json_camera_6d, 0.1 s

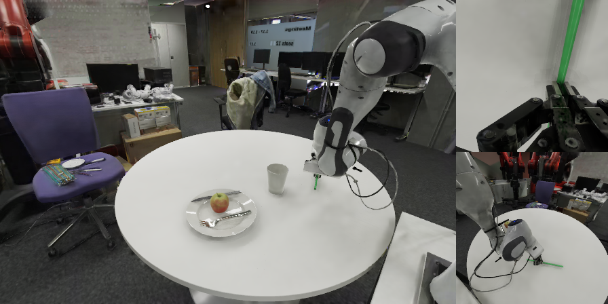R 413 108 1023, 18 64 75, -91 -18 36, 7. Camera 567, -1 -90 -44
{"arm": {"position": [0.413, 0.108, 1.023], "rotation": [-0.366, 0.750, -0.551, -0.914, -0.178, 0.365], "gripper": 0.007}}

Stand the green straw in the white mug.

{"arm": {"position": [0.383, 0.043, 0.970], "rotation": [-0.417, 0.671, -0.613, -0.896, -0.189, 0.403], "gripper": 0.000}}
